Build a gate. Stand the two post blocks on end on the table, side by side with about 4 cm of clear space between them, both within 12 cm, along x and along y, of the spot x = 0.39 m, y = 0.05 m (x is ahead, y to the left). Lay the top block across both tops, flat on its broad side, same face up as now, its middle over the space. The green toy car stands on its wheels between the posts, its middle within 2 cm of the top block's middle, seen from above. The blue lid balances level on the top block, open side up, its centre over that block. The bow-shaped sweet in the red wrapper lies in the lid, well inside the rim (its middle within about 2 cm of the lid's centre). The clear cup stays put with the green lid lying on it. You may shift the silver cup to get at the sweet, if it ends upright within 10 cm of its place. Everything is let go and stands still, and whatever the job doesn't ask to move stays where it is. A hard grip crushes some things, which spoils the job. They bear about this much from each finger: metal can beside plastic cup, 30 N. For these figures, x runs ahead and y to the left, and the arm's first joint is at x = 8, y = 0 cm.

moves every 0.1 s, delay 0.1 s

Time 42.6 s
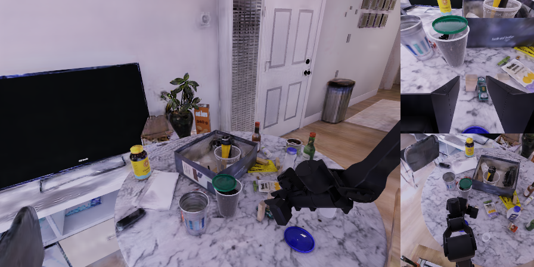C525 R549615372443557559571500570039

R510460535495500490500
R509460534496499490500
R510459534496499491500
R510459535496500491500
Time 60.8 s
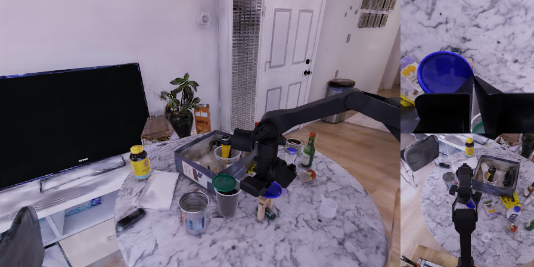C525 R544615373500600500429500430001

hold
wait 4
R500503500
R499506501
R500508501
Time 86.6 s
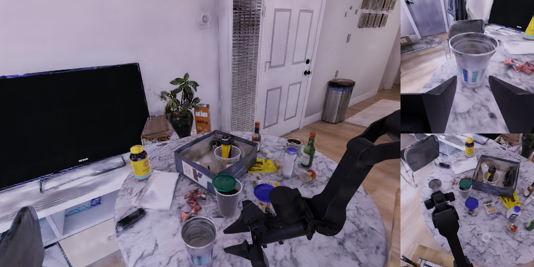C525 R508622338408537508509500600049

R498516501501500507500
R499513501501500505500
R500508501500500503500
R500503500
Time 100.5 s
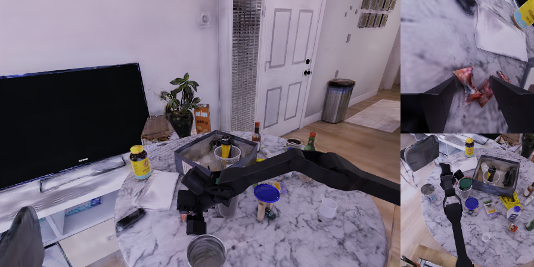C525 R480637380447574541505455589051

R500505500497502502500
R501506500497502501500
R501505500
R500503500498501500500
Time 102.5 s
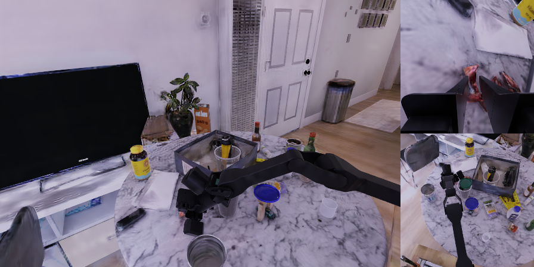C525 R478638380444573539511460591014

R504506499
R504504499501499498500
R504501499502499498507
R503503499
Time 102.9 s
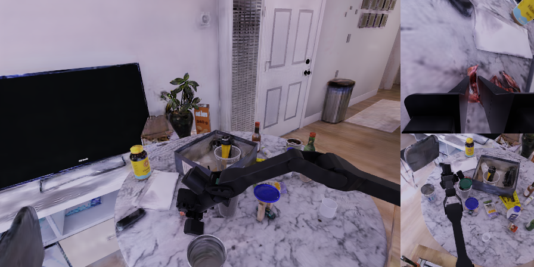C525 R479637380445574538511461591011

R502504499
R502505499
R502506499
R503507500
R502505499
R502505499
R502505500
R502506499
R502505500
R502505499
R502506499
R502505499
R503503500500501499510
R503503501500502500510
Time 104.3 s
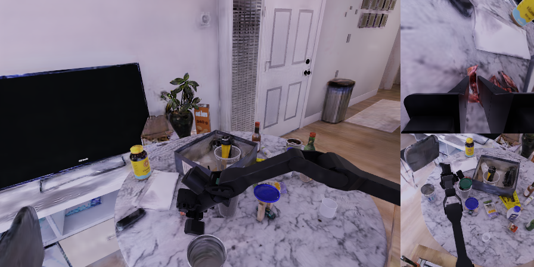C525 R479637380445574539510459591014

R503504502500502500515
R501502502500501500508
R500504502499500499506
R499504502
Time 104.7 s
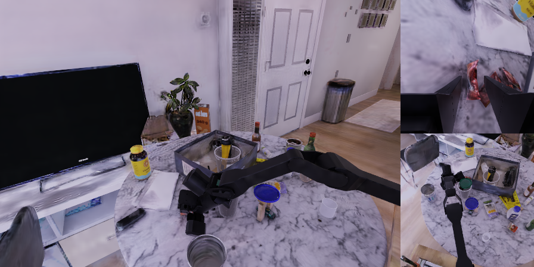C525 R480639381446574540511459590034

R499504500
R500504500
R500503499500500500493
R500503498500500500493
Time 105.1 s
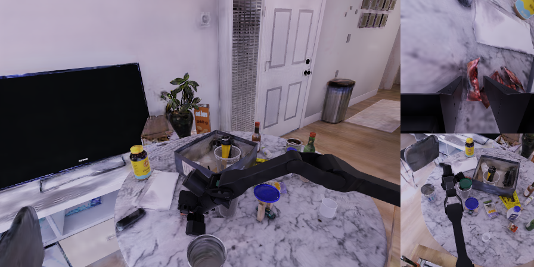C525 R480641381447575540511460591029

R500503498500500500490
R499502498
R500501499500500500490
R500501499500500500494
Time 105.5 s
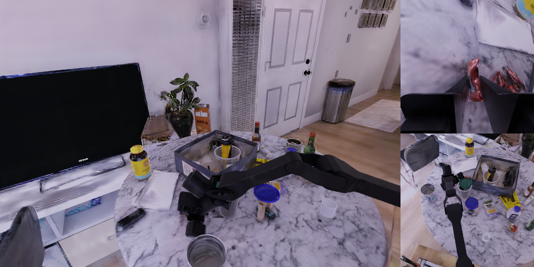C525 R480641381447575540511459591017

R500501500500500500495
hold
R500498498
R500496499
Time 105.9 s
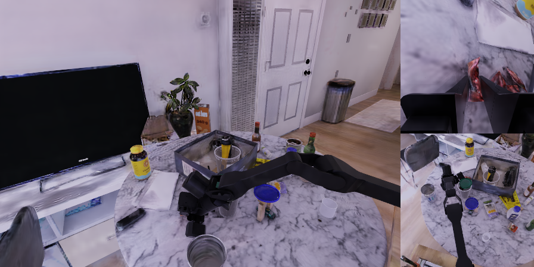C525 R480641381447575540511459591015

R500492501500500501506
R500490500
R500492500
R501497501
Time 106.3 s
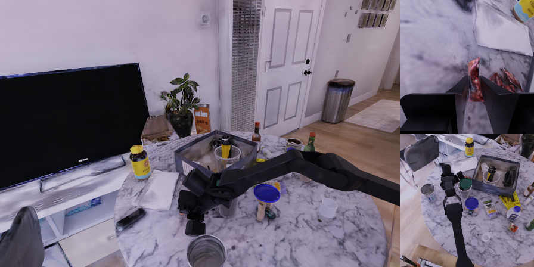C525 R480639380446574540511459591015

hold
hold
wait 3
R499496499504496497500
R498491499508492495500
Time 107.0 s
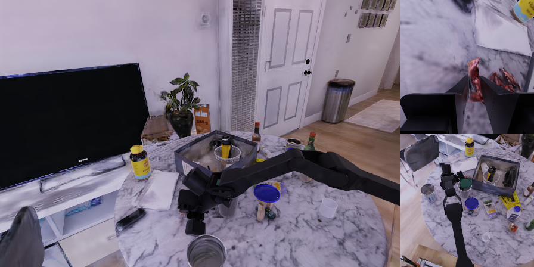C525 R480638380446574540511459591015

R498485499507494497500
R499482499503498500500
R501474501
R502470500501500502500
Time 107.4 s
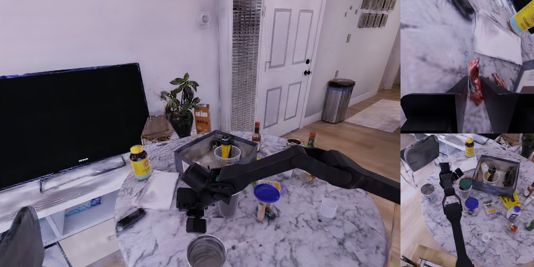C525 R479632380446573541503453588015

R506464497
R512462496501500503500
R524461491493501503500
R532461486486501503500
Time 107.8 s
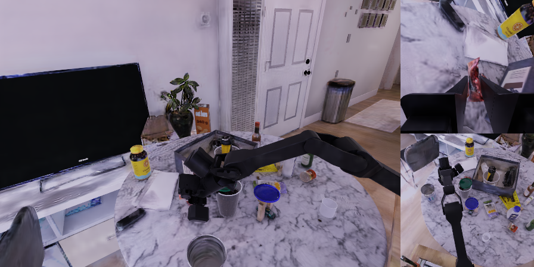C525 R482619379444572542504452588015

R529467488485501502500
R522476491487501501500
R519480492489501500500
R519481492489501500500
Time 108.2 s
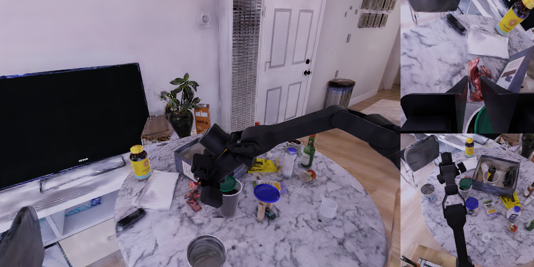C525 R493604375442577529508470595015

R518480492488501500500
R519480492488501500500
R519480492488501500500
R519480492489500500500
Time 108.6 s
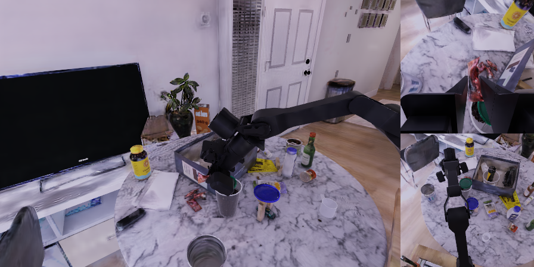C525 R500596372443580517510486598015

R511489495493500500500
R504497498
hold
hold
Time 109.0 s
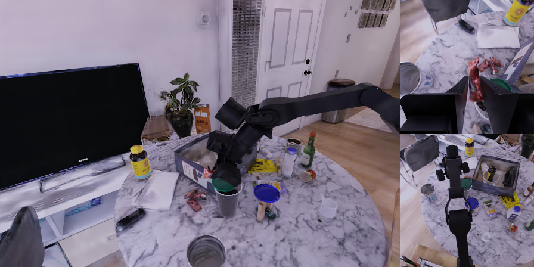C525 R504591370442581511511495599015

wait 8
R503502503
R510506506499500499500
R521512512498500498500
R531518517496500498500
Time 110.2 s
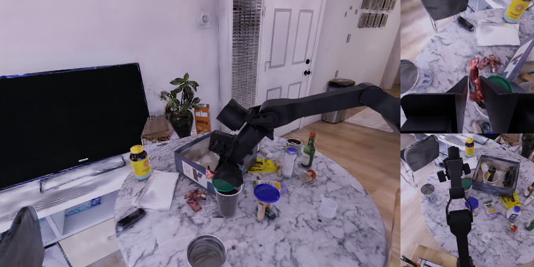C525 R507593371444582510511495599015

R540522518495499498500
R547525517494500498500
R552527513494500499500
R554527509494501500500
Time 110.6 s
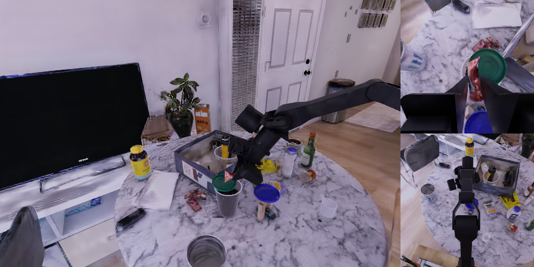C525 R521601378446584505511501599015

R552525504494500501500
R548522500495500501500
R541518497495500501500
R531514496496500501500
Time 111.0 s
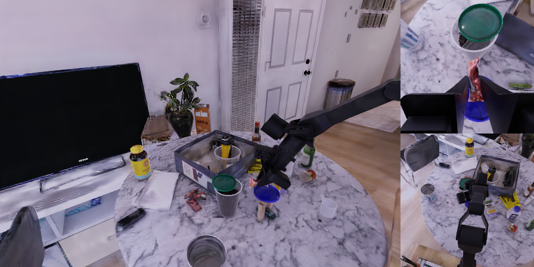C525 R542610380445584499513510599015

R518507497
R507502498
hold
hold
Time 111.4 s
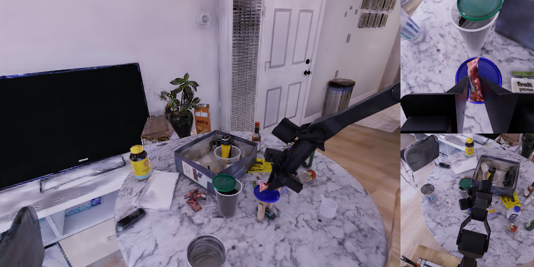C525 R551614379444583496513514598015

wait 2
R499501500
R499503501500501501500
R499505500500501502500
R499505500
R499505501500500502500
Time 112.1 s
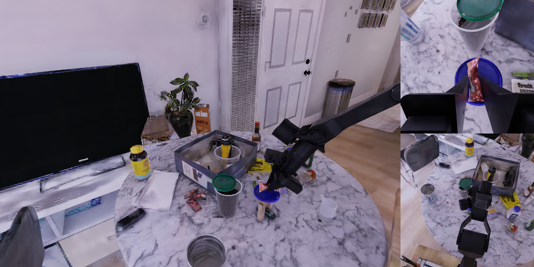C525 R550615379443582496513513598015

R499503501
R500504500
R500505500
R500505501500500501500
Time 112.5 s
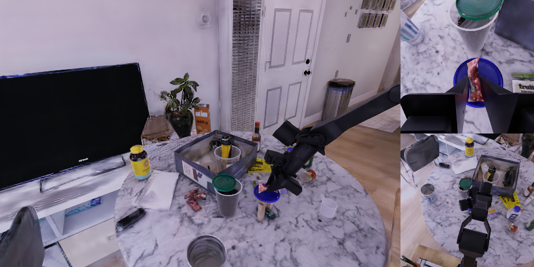C525 R550616379441581497513513598015

R499503501
R499504500
R500505500
R500503500
